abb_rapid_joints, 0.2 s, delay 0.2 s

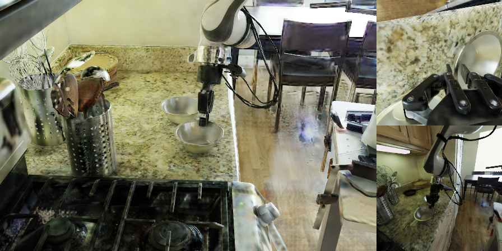R joints 0 19 6 -129 43 143 -31, 530 125 46, 0 44 -90, 0 90 44, 24. Camera 310 1142 625, 22 -84 -49, -97 -25 0
MoveAbsJ [0.1,18.6,5.9,-128.8,43.1,142.9,-30.8], vmax, fine, tool0;
g_MoveTo 24.4;

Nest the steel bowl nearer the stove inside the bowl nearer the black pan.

MoveAbsJ [0.3,18.1,5.5,-129.2,43.0,142.8,-30.7], vmax, fine, tool0;
g_MoveTo 0.2;
